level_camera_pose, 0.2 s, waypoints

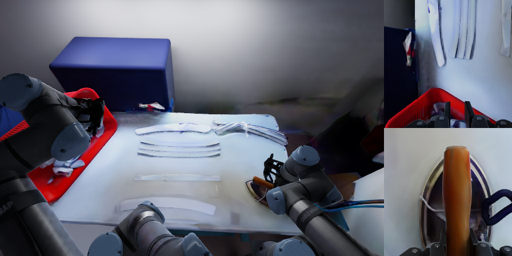R 398 857 322, 0 100 0, 48 0 88, 28. L -339 515 430, 1 88 47, -2 47 -88, 20. Camera 953, 1 78 62, 100 -1 0
R599714330500600500548500588028 L415629358501588547498547412020

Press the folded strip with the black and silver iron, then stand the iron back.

R599714331500600500548500588067
